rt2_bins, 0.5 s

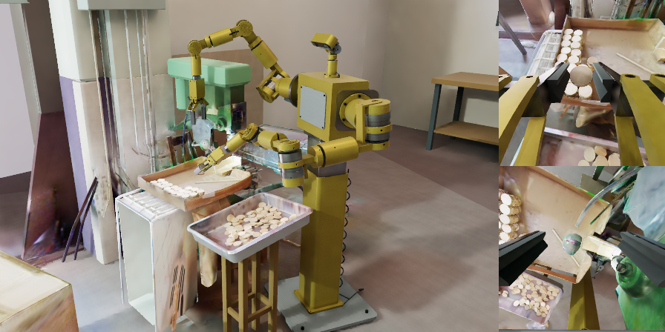R 441 -453 906, -1 -2 -100, -69 -72 2, 91. L 525 -82 791, 37 -69 -62, -87 -49 3, 32. Camera 926 1687 1468, -31 -89 -34, -94 33 0

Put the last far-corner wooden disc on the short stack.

0 128 128 128 128 128 128 0 143 58 88 132 132 129 203
